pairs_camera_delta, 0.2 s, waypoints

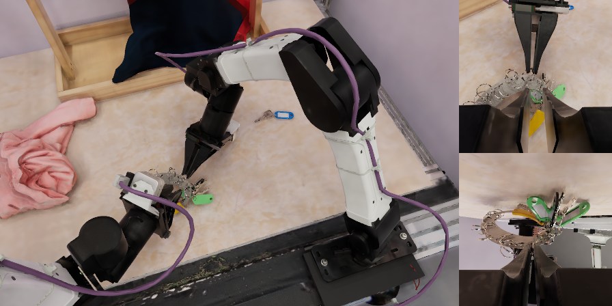R -83 36 751, -38 85 38, 86 47 -20, 6. L -110 74 695, 46 -69 56, 89 40 -24, 16. Camera 724, -1 -52 -85

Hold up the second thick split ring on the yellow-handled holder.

R: position x=+4 y=+3 z=-7 rotation rx=-3.3 ry=-0.9 rz=-0.7 grip=-6 | L: position x=+3 y=-5 z=+5 rotation rx=+0.8 ry=+1.2 rz=+0.3 grip=+1
